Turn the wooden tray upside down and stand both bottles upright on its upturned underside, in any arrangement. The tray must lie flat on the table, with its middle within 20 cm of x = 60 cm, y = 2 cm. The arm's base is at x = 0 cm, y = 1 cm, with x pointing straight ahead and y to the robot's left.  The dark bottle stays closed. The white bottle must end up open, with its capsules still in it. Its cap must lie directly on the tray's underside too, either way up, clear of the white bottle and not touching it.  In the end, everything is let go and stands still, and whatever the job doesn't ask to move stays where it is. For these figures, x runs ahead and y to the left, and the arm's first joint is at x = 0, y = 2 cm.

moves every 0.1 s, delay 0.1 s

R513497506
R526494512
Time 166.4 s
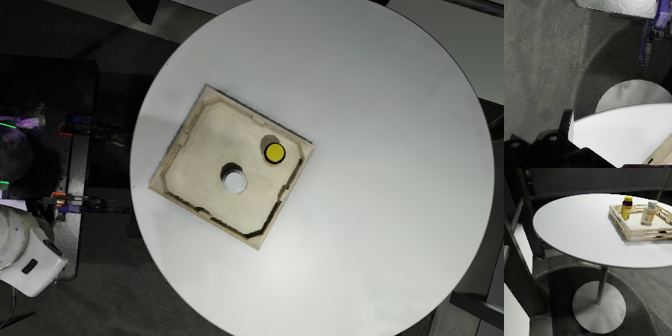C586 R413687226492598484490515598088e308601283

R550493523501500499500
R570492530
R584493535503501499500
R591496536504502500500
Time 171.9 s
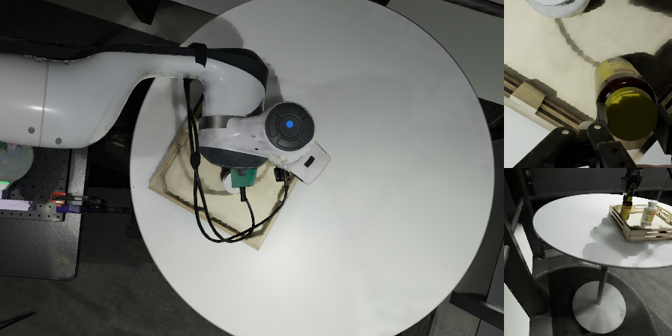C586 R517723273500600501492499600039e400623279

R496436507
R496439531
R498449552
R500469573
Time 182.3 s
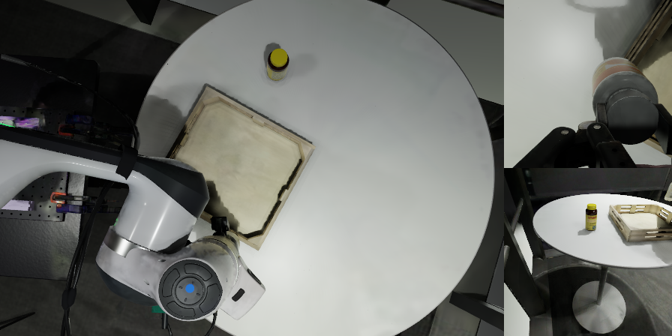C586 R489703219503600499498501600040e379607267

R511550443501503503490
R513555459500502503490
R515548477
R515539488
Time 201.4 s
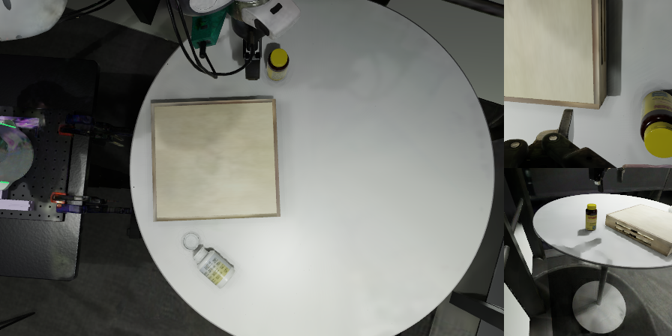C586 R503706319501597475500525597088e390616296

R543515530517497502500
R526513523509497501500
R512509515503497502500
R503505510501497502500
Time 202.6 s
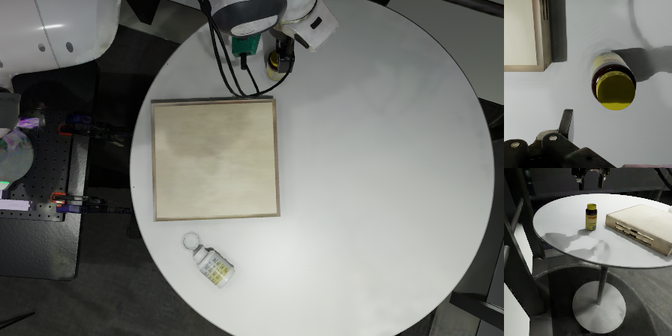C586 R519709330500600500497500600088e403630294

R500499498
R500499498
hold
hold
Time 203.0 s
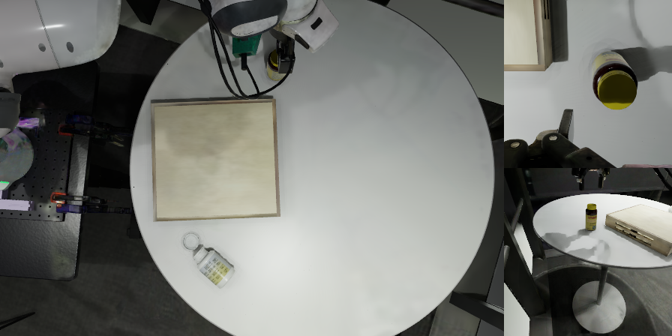C586 R519709329500600500497500600088e403630294

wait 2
R498513499
R498526499
R498538499
R500545500
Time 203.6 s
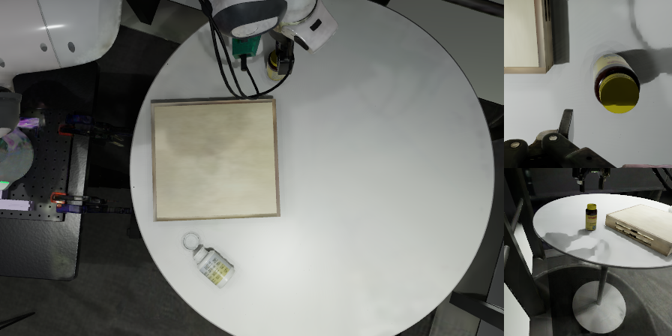C586 R519712329499600500497500600088e404631294

R501540500
R501532501
R501519501
R501509501
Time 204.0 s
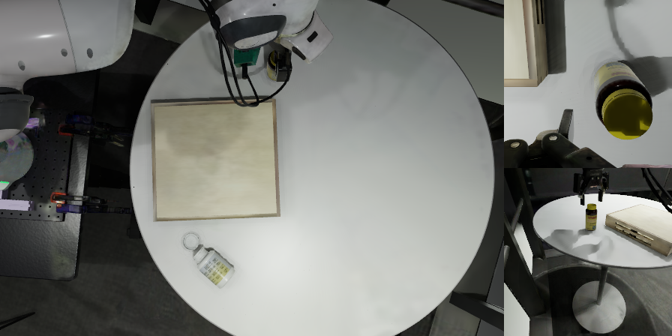C586 R518723329498600500497500600088e405633294

R501504501
R501503501
R499503500500500498460
R498502499500500499460
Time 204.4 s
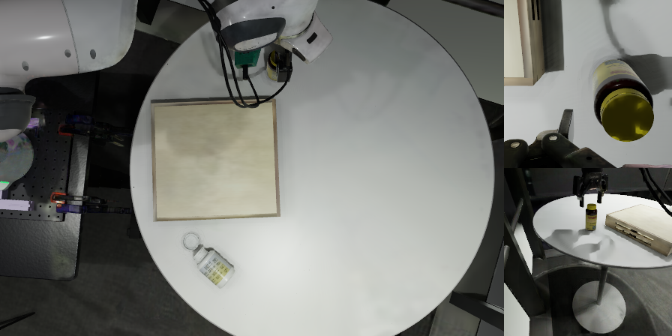C586 R519724329499600500497500600086e405633294

R497500498500500500460
R497498498500500500460
R498497498500500500460
R499498498500500500460
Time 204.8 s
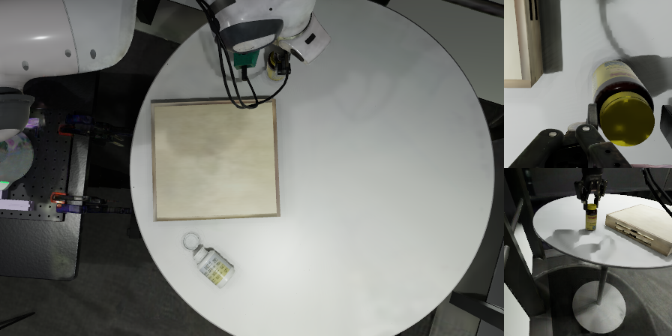C586 R519725329500600500497500600053e405633294

R499499499500500500460
R500500499500500500460
R501487500500500500460
R501475500500500500460
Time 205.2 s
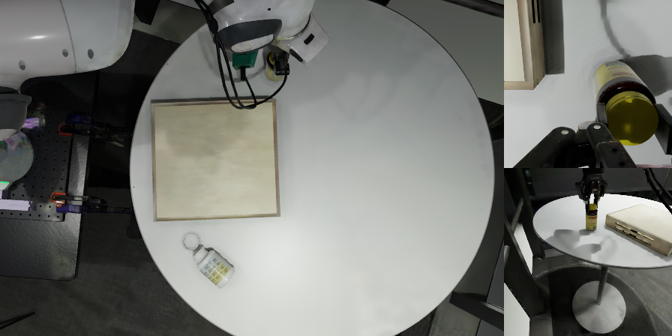C586 R518725329500600500497500600040e404632294

R497457492
R493443485
R483442464
R475447447
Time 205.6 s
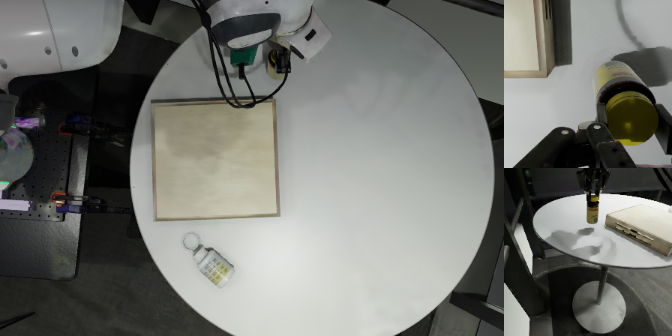C586 R519714326502600500498501600040e402628292

R465465432501499503490
R458481423501499503490
R455495423501499503490
R457502426
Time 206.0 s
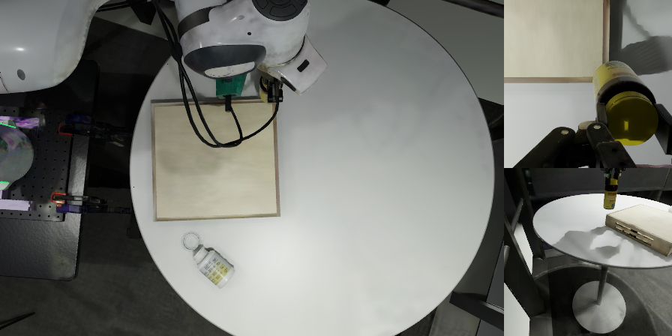C586 R512703306501600499498501600040e393617286

R462508440
R468512451
R478515473
R487518490
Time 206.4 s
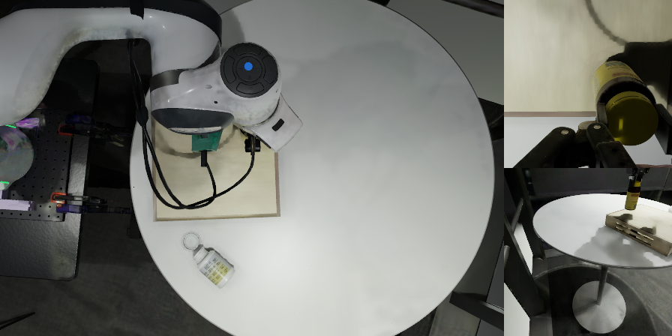C586 R502706284499600499498501600040e384610280

R495515502
R500512507
R503508507
R505506507
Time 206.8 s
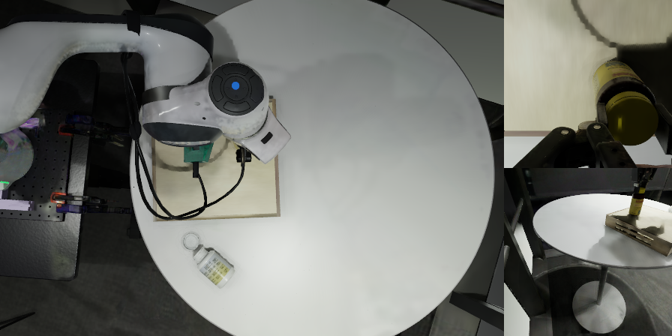C586 R498711282499600499498501600040e382608279

R505503507
R505503507
R505503507
R505503507
R505503507
R505503507
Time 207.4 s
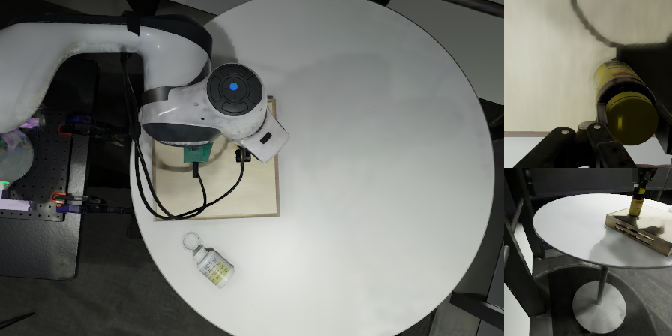C586 R498711282500600499498501600040e382608279

R504503506
R504503504
R503503502
R503503500
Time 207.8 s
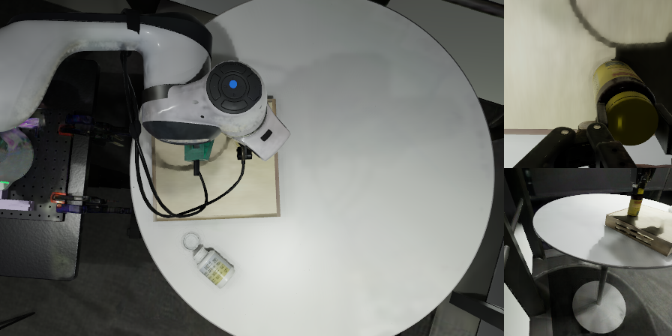C586 R499711283501600500497500600040e382608279

R503503500
R503502500
R503501500500501501540
R503499500500501501540
R502487497500501501540
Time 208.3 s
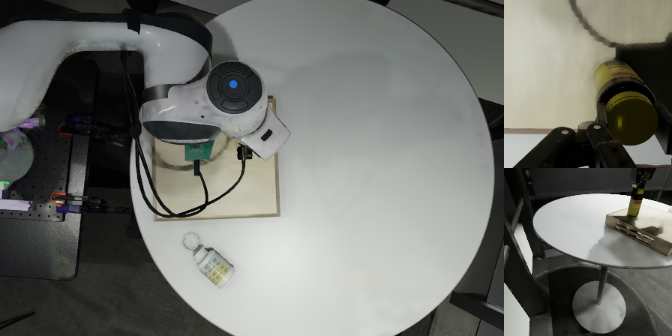C586 R499712284501600500497500600044e382608279

R502473492500501501540
R500467467500508500530
R495467443499516501520
R489473421499526502510
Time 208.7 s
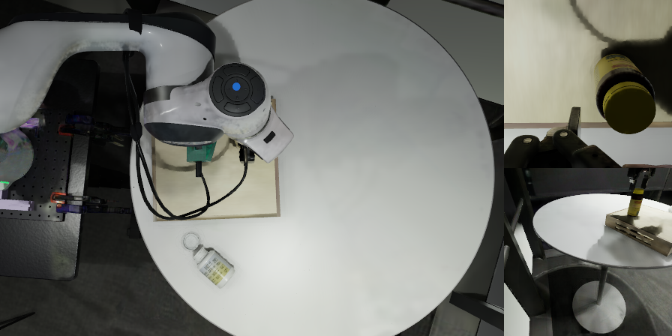C586 R500709281501600501500499600083e383608279

R485479411500534502500
R484484411500540502500
R484487413500544502500
R484488416500547502500
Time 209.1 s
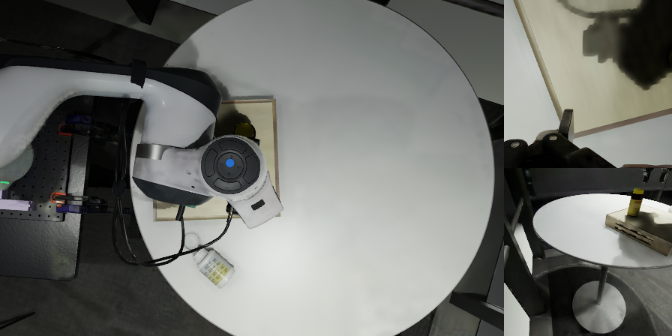C586 R498706255502600500531499595088e381608274

R486489418500549502500
R488492417500548502500
R490496416501547503500
R491501417501543503500
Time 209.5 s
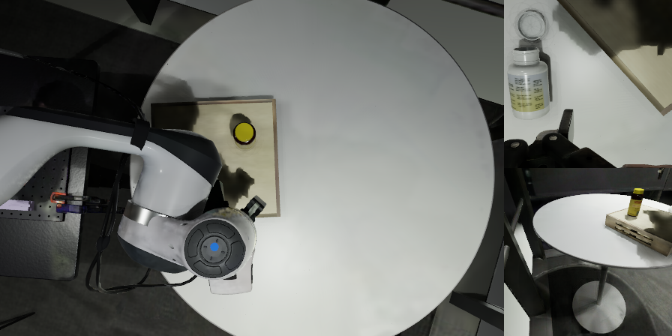C586 R495705232503600500566499575088e381608269

R492505418501539503500
R495512434501531503500
R497517449501524503500
R499511471501515503500
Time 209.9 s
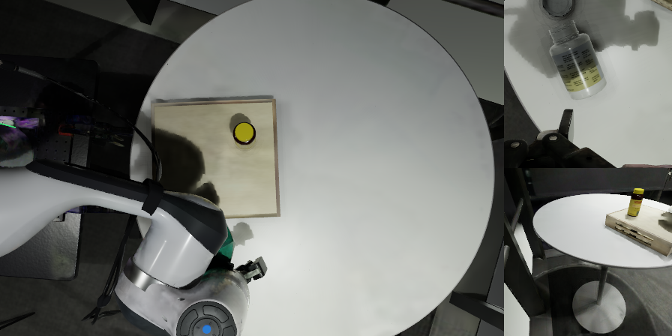C586 R491708206502600500591498542088e386613263

R501504486500509502500
R502495495500506502500
R501491498500505501500
R500489498500504501500
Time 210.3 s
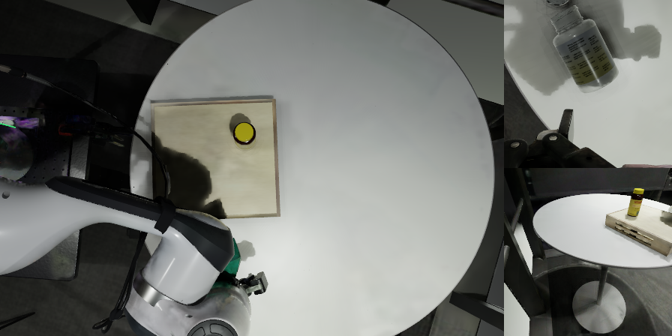C586 R492713201501600500594499535088e389616260

R498491498500503501500
R497492499500503502500
R496495499
R496497498
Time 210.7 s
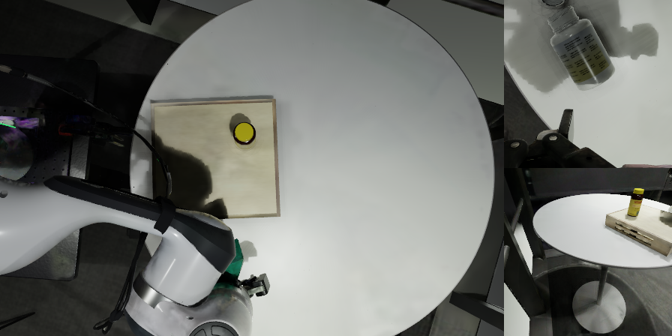C586 R492711201501600500594499533088e389616260

R497499497
R497501497
R498501497
R499501498
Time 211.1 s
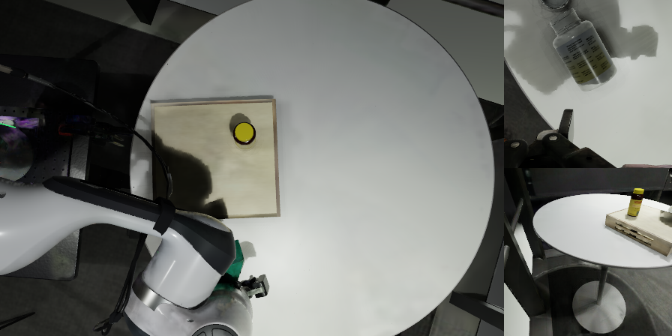C586 R492710201500600501595500532088e389616260

hold
hold
hold
hold
